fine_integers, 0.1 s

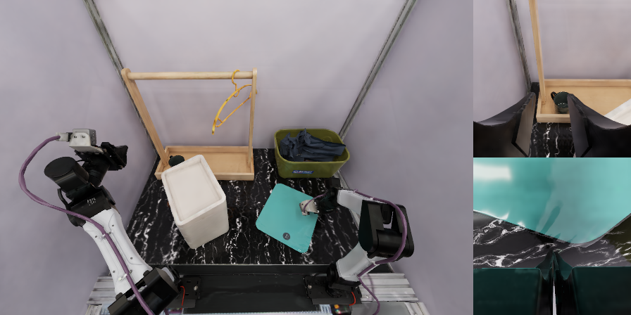R 324 -382 18, 25 1 -97, 96 15 25, 0. L 326 450 457, 100 -1 9, -1 -100 -1, 39. Camera -115 55 869, 69 0 -73, -1 -100 -1
32408,-38203,1801,19163,22357,2611,0,32608,45045,45738,-21185,130,-23195,3853

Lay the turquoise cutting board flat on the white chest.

31405,-37644,323,19491,22870,2376,0,32609,45039,45742,-21186,127,-23196,3964
